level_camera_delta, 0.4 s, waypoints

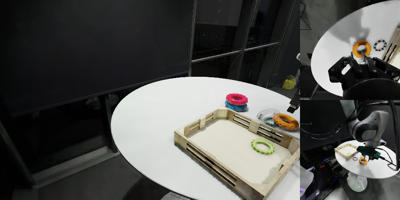R 550 368 563, -10 99 9, -80 -2 -60, 36. Camera 436, -3 47 88, 100 5 0

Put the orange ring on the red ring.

R498548504503500505501
